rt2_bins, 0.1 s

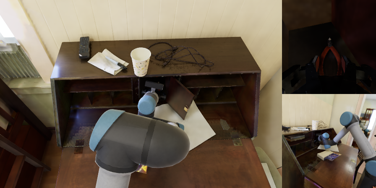R 791 -105 34, 75 -24 -62, -30 -95 0, 46. Camera 149 -4 877, 59 -1 -80, -2 -100 0

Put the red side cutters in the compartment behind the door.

0 131 128 128 128 128 128 236
